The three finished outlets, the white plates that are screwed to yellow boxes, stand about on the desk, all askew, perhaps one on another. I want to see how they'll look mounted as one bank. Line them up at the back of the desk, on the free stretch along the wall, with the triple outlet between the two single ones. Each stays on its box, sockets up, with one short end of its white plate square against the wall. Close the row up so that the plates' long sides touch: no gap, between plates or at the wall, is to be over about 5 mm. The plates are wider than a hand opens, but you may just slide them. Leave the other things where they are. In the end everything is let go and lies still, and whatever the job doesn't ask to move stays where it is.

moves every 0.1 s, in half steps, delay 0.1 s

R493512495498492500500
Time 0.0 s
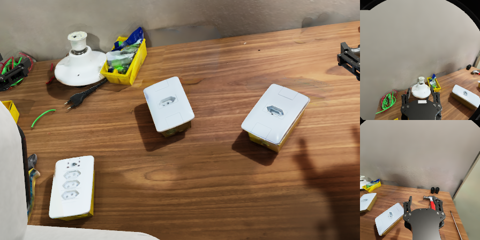C554 R548631362488526596599501512070e520657241 L390629384539525589592499460070e380655257

R486524488496486499500
R478552477491474497500
R466572469489462496500
R465588463485456495500
R461590460485454495500
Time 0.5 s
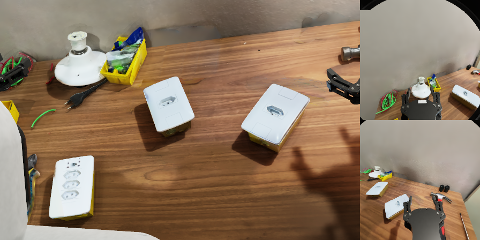C554 R540643356462532587592500540070e528653236 L390629384539525589592499460070e380655257

R461592460484452493500e581460464
R458592459484452491500e587452473
R460600456484452489500
R456596459486452490500
R466574482493470493500e550468509
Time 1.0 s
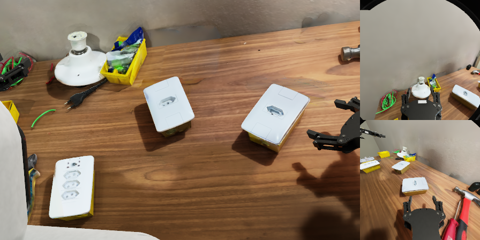C554 R529663347435543562569500572070e543646231 L390629384539525589592499460070e380655257

R478552500497486496500e541472505
R489534496495492497500
R495514497
hold
hold
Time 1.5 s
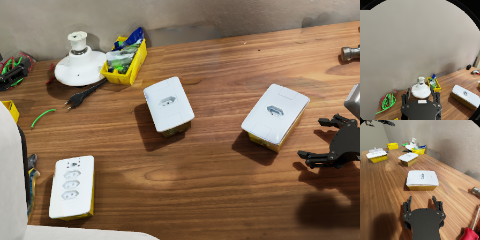C554 R525672345430547553561500580070e550642234 L390629384539525589592499460070e380655257

hold
R490504510
R479508520
R470510528e517490517
R468510528500498500500e524484520
R475510519
R479502518500496500500
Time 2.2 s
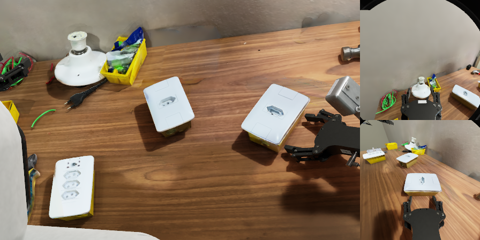C554 R519675351429547553560500580070e552640238 L390629384539525589592499460070e380655257

R483500519500488500500
R485500519500478500500e532478553
R490498522502474500500e538468566
R496500521502472498500
R490498524500472498500
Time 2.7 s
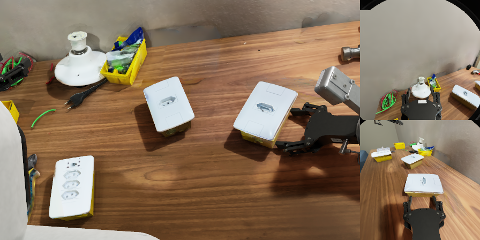C554 R515675354420547538543501590070e557636250 L390629384539525589592499460070e380655257

R488494526500472500500
R484492525502470502500e517460584
R484494525502472500500e535430585
R493502519501474494500
R495500519501474496500
